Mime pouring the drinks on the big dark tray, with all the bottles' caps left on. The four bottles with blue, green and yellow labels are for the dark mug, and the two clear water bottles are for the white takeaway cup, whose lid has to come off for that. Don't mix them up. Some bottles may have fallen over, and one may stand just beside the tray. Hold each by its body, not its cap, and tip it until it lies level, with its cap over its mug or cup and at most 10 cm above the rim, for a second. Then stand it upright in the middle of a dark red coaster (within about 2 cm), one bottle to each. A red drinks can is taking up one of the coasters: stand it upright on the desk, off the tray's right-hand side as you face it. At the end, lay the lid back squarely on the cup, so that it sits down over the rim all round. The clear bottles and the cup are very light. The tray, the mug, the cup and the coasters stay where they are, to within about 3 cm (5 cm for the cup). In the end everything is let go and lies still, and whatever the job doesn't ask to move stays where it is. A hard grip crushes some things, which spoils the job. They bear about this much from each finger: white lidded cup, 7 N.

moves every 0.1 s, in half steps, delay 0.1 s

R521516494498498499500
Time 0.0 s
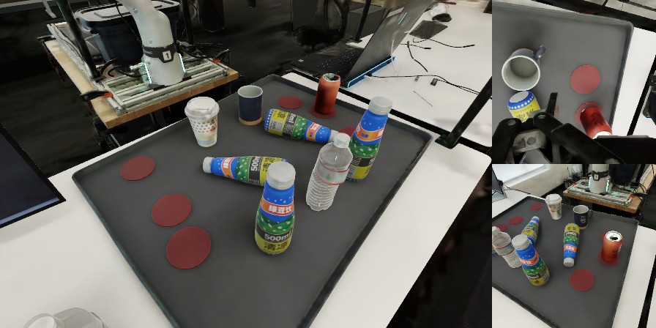C545 R510538450509598517559481578088e406445503

R542532485495494497500
R563546481492490494500
R575554478491486492500
R579556476491484490500
R580554476489482491500
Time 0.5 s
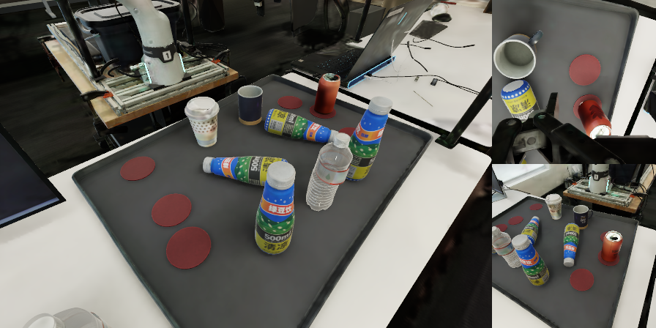C545 R517544447512598514556482581088e411444499

R582552475488482489500
R582550475486480489500
R582550475486478488500
R582550475484478488500
R582550473484478488500
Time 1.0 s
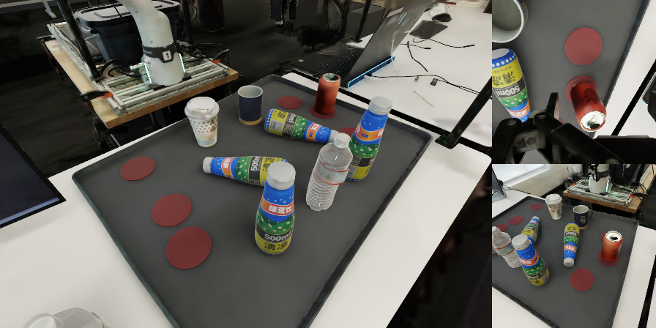C545 R531554443518598508547484587088e422444491

R582550475483476486500
R582552475483476486500
R582552475481476487500
R582552475481476487500
R583552477481474485500
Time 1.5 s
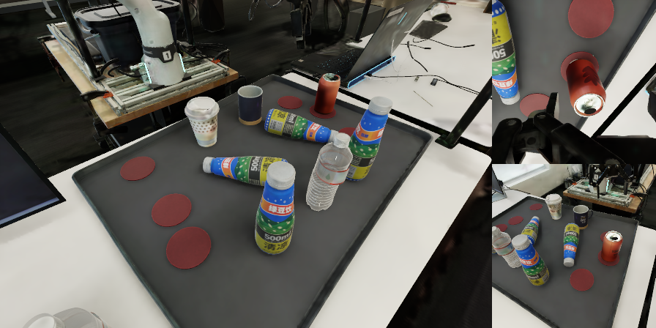C545 R544564439526597501534490593088e433445484

R562536483486480489500
R558534485488482489500
R554530486489482491500
R552528486486482489500
R541522490489486493500
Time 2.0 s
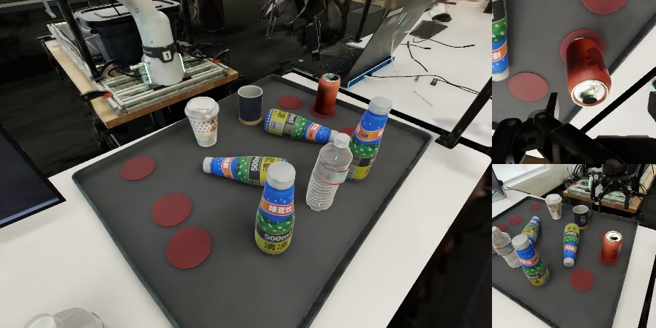C545 R554571436533594496524495597088e443448478

R533522492492490494500
R527520494494492495500
R525520494495494497500
R522520496495494497500
R522518496495494497500
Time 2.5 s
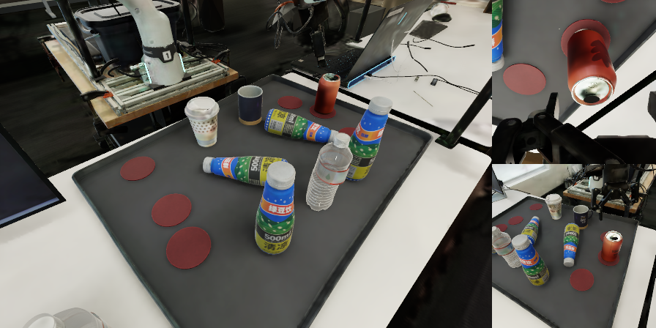C545 R558576435535593495520498598088e448451475

R520518496497494497500
R520516496497494497500
R520514496497494497500
R516508497
R514504498
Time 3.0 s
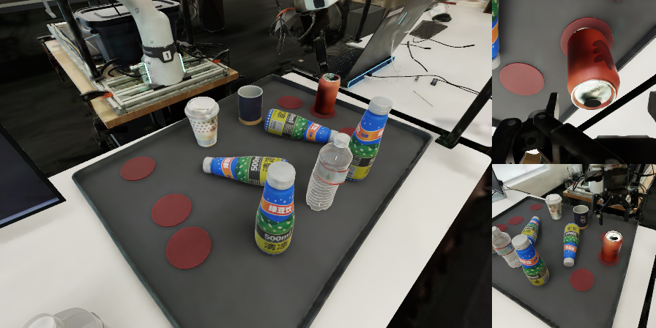C545 R560579435536593495518499598088e451452473

R511500497
R510498497
R510496497
R508498498
R508498498
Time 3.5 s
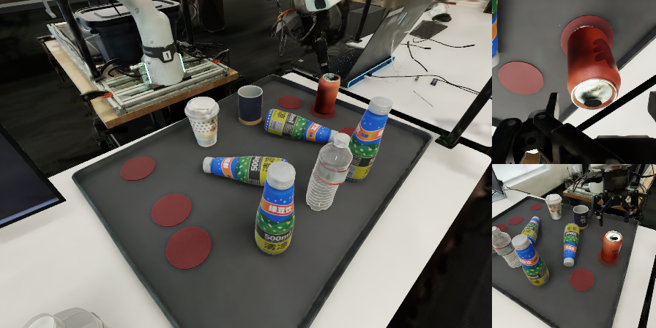C545 R561579435537593494517499598088e451453473

R504500499
hold
hold
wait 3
R508524498
R515542495
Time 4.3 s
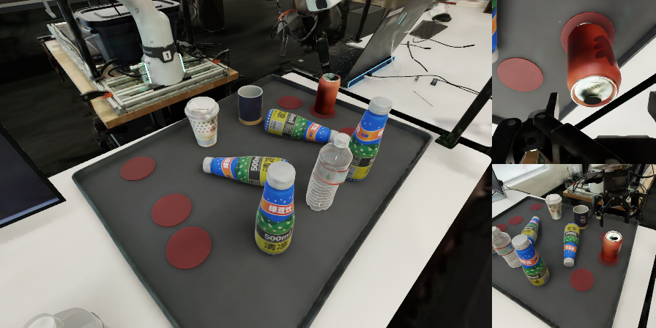C545 R562579435537593494516500599088e452453472

R521556494
R519546494
R520542496
R518534497
R516530497
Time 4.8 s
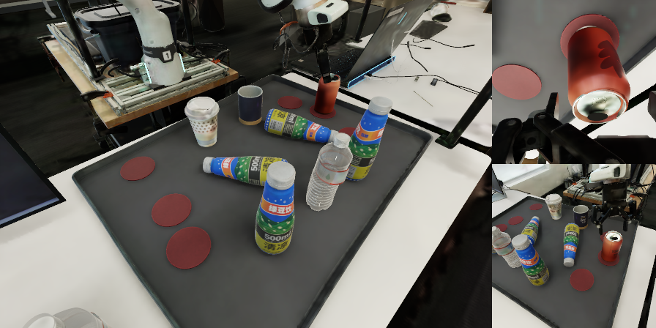C545 R564587434537593495517499599088e457457469

R514526498
R512522498
R512520498
R510520499
R510520499
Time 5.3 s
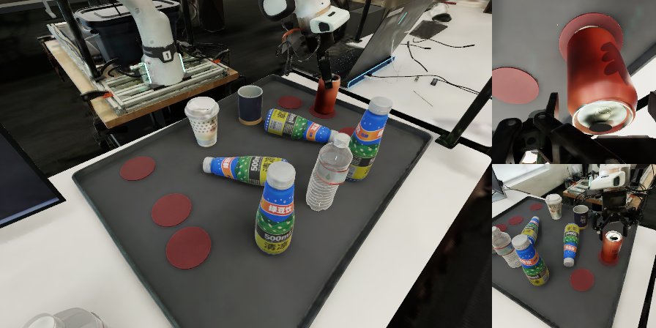C545 R566592434538593495516498599088e461460467

R508516498
R505512496
R503506497
R501502496
hold
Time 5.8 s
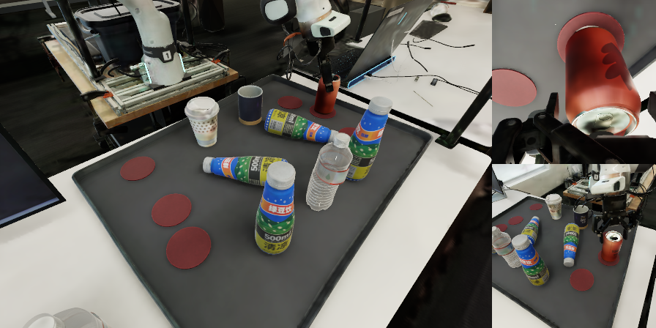C545 R567594434538593495516498599088e463461466

hold
hold
hold
hold
hold
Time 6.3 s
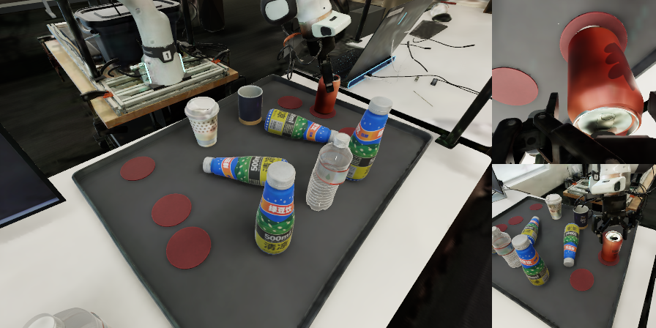C545 R567594433537593494515500599088e463461467

hold
hold
R500500500500502500460
R500500500500502500460
R501500502500500500460
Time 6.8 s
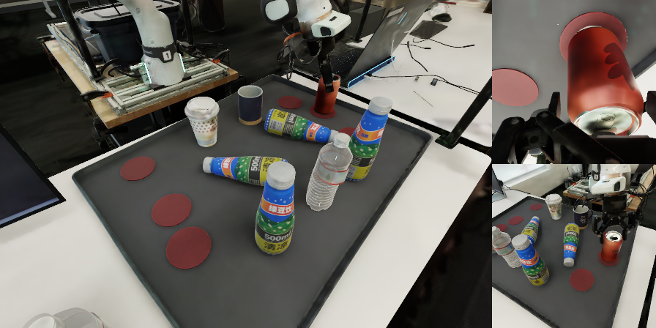C545 R567594433537593494517500599080e463461467

R501500502500500500460
R500500500500500500460
R500500500500500500460
R500500500500500500460
hold
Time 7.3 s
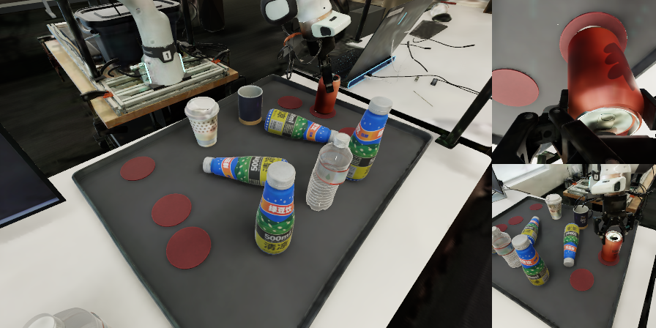C545 R567594433537593494517500599069e462461467

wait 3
R499452498
R498404494
R489376464500508500490
R476364434501516502490
R463382419501518504490
R459406418502518506490
R452432423504518505490
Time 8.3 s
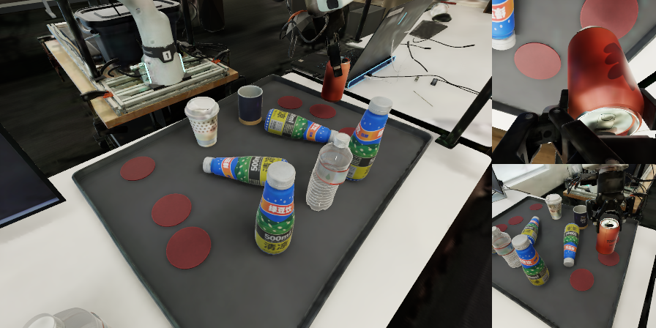C545 R567576424538592490524501597069e455455470

R448450426504518505490
R443462427503520503490
R439466429503520503490
R433470430503520503490
R429472431503520503490
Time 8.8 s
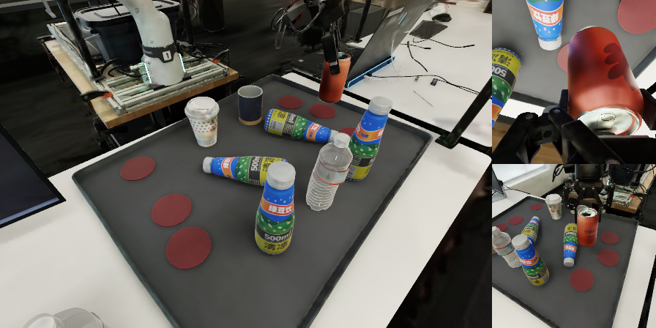C545 R559568408536592485536501593069e450453470

R425474433503520503490
R422476436503520503490
R419478439503520503490
R418480441503520503490
R416482442505522503490
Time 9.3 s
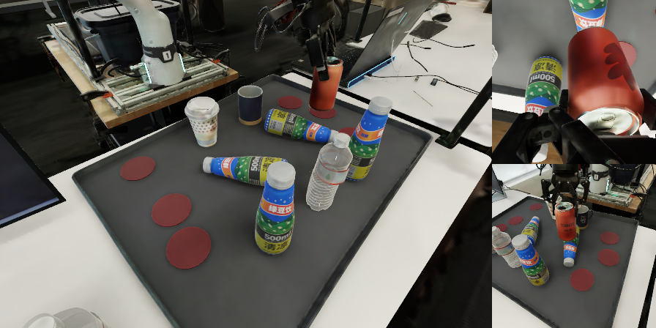C545 R548565393534592480549501587069e446452469

R416482444505522503490
R416484444505522503490
R418484443503522503490
R418486443503522503490
R419486445503522503490
